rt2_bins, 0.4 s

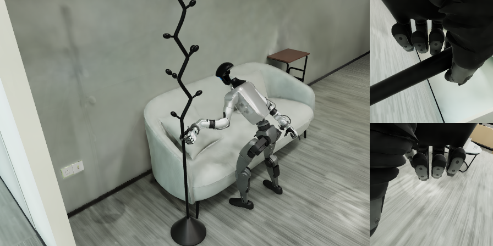R -365 -214 574, 17 -2 -99, 99 3 17, 91, tips -27 -51 133, -35 -166 122, -3 -86 83, 11 -90 81, 23 -97 75. L 156 558 849, 70 71 -3, -71 70 1, 9, tips 6 87 131, 7 110 132, 9 90 84, 21 93 81, 32 98 73. Camera -759 1975 1915, 46 -74 -49, -86 -51 -3

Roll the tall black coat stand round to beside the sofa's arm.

0 128 128 128 128 128 128 0 128 128 128 128 128 128 128 128 128 128 128 128 128 128 128 129 136 126 128 128 126 255 128 128 128 128 128 128 128 128 128 128 128 128 128 128 128
